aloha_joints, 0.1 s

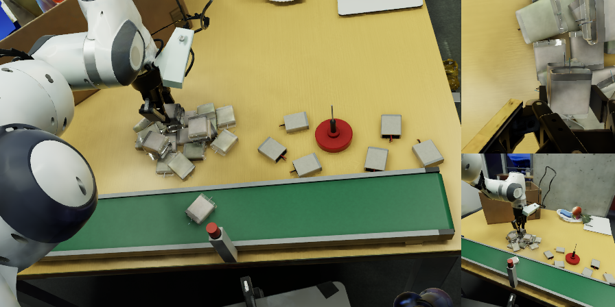R joints 21 67 -26 -64 29 125 -87, 757 63 69, 0 -1 -100, -98 18 0, 48. Camera 109 -225 871, 53 16 -84, -6 -97 -22
[0.372, 1.167, -0.460, -1.121, 0.512, 2.178, -1.524, 0.54]

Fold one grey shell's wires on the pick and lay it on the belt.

[0.385, 1.078, -0.494, -1.180, 0.519, 2.135, -1.450, 0.77]
